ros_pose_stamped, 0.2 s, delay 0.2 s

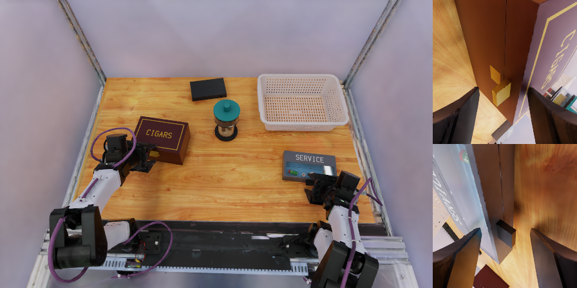R 225 -327 30, 65 -4 -76, -75 12 -65, 56. L 306 265 90, 67 -13 -73, 73 -9 68, 56. Camera -167 0 976, 50 3 -86, 2 -100 -2
right_pose: {position: {x: 0.2245, y: -0.3275, z: 0.0297}, orientation: {x: -0.616, y: 0.707, z: -0.244, w: 0.249}}
right_gripper: {position: 0.0561}
left_pose: {position: {x: 0.3062, y: 0.2650, z: 0.0899}, orientation: {x: 0.703, y: 0.608, z: 0.226, w: 0.290}}
left_gripper: {position: 0.0559}

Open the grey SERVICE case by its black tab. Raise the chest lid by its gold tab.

right_pose: {position: {x: 0.2384, y: -0.3361, z: 0.0675}, orientation: {x: -0.615, y: 0.702, z: -0.268, w: 0.240}}
left_pose: {position: {x: 0.3265, y: 0.2674, z: 0.1439}, orientation: {x: 0.701, y: 0.612, z: 0.240, w: 0.275}}
left_gripper: {position: 0.0555}
